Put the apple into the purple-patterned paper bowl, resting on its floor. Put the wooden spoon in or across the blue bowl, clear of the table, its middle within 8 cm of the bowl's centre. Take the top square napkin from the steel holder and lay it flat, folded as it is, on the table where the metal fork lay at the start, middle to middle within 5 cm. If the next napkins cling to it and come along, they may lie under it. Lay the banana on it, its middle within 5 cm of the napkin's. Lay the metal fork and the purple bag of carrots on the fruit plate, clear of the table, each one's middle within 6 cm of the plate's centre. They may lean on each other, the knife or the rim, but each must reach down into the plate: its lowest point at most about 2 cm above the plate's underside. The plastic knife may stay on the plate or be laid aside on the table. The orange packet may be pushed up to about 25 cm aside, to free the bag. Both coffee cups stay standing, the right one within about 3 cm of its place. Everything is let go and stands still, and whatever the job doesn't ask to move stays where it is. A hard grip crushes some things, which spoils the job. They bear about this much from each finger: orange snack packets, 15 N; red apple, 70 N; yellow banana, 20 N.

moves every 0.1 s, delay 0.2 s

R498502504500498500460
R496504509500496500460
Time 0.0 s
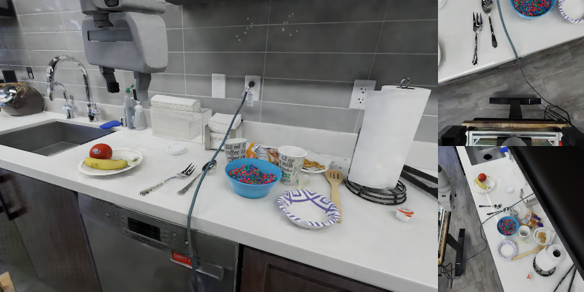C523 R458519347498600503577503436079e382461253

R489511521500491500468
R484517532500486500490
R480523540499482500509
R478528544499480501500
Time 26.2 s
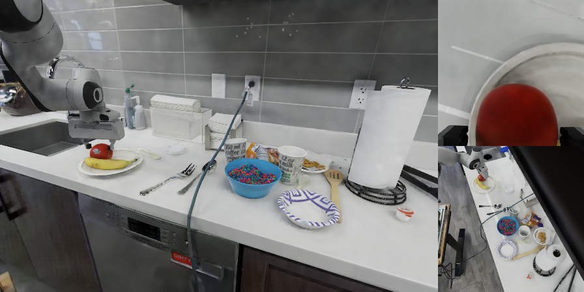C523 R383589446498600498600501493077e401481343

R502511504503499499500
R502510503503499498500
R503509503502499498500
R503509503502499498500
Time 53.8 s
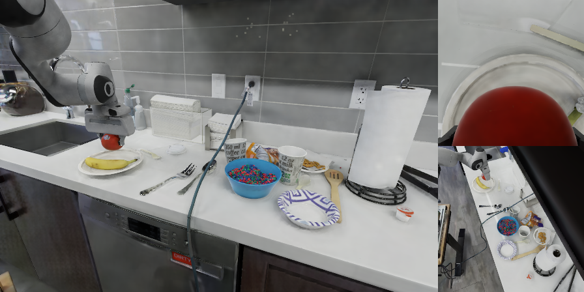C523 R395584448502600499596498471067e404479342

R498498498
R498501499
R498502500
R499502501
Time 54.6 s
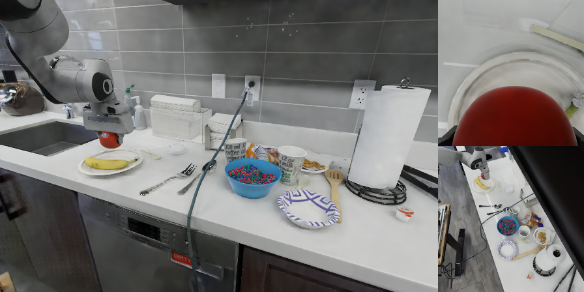C523 R394582447501600500596499471067e404477340

R500501502
R500501502
R500501502
R500501502
R500501502
R500501502
R500501502
R500501502
hold
R505498499
R509495496
R520488490500502500500
R530480484
R529478481
R532474475499503500500
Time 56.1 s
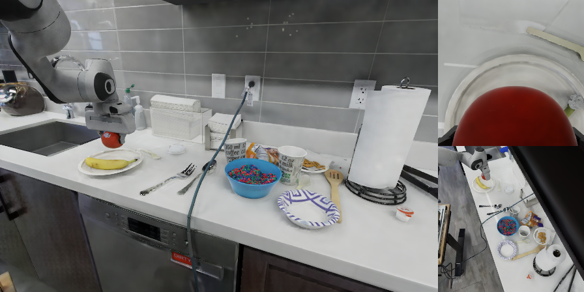C523 R397581447500600500596500470067e405477340

R532472471499503500500
R534471467499504500500
R526477471498503499500
R528479469498503499500
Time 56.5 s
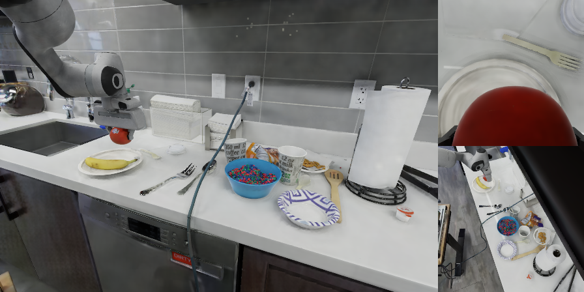C523 R407576444500600501595501468067e408473336

R530482468498503499500
R535483467498503500500
R528486471498503500500
R530488471499503500500
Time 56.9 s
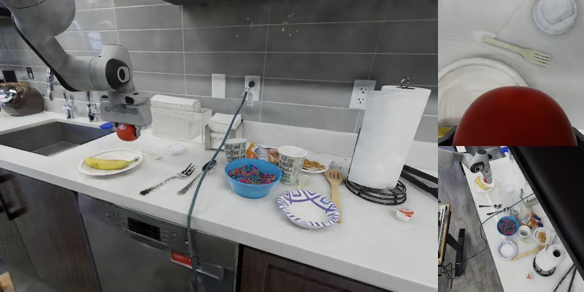C523 R417571439500600501594500465067e410469331

R531491470499503500500
R536492468499503500500
R528493472
R530493472500503500500
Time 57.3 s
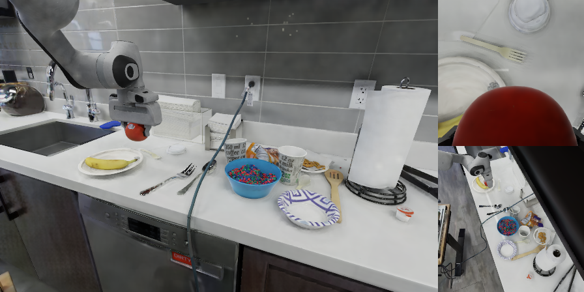C523 R427569434500600500593500462067e413466326

R531494472500504500500
R536494470500504500500
R528495475500503500500
R530494474500503500500
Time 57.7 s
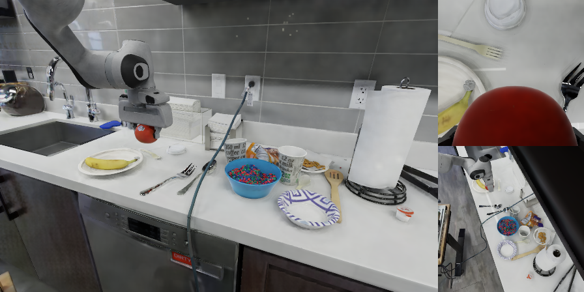C523 R437568428500600500591500459067e415465323

R531494473501503500500
R535494471501504500500
R527494475501503500500
R529494474500503500500
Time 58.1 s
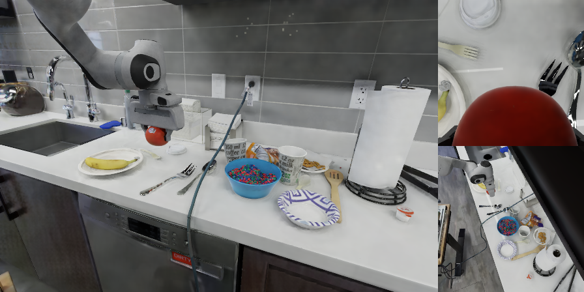C523 R448568422500600499590500457067e417463321

R530494474500503500500
R534495472500504500500
R527495476501503500500
R528495475501503500500
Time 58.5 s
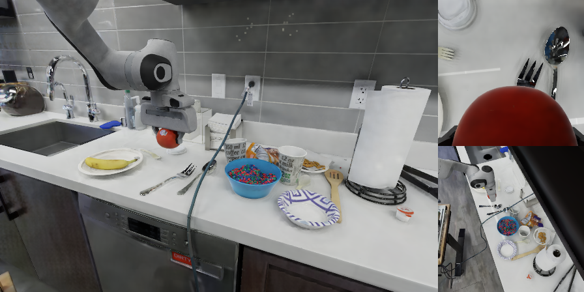C523 R459568417500600499589500454067e419463319

R530494475501503500500
R534494472500503500500
R526494477
R528494476500503500500
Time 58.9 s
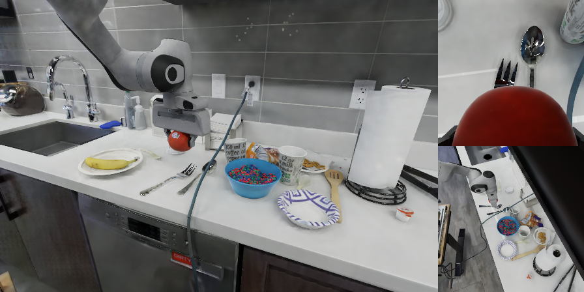C523 R470568412500600500587500451067e421462317

R529494476501504500500
R533494474501504500500
R526494478501503500500
R528494478500503500500
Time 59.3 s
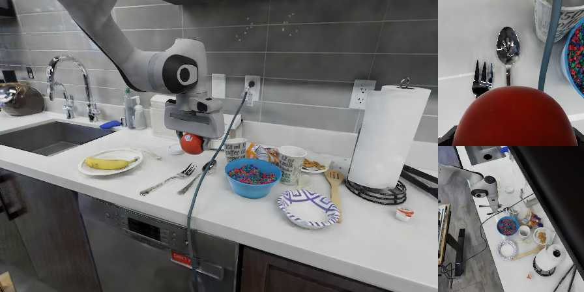C523 R480568406500600500586500448067e424462316

R530494478500503500500
R535494477500504500500
R528494482
R531495483500503500500
